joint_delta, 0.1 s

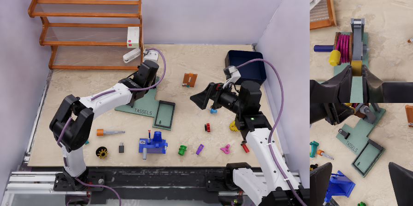R joints 4 54 40 -8 -36 18, 287 -176 229, 70 64 -31, 45 -74 -50, 90. L joints -40 107 77 -6 -24 -16, 430 25 142, 82 -16 -54, -20 -98 0, 16. Camera -154 12 966, 48 -1 -88, 0 -100 1

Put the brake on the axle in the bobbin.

L495494466571486514484
